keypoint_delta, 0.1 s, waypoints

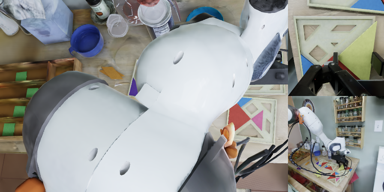R 116 831 323, 0 100 -1, -100 0 8, 59. Camera 856, -22 93 30, 97 23 0

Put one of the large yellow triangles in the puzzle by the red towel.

R499500500490501501510500500
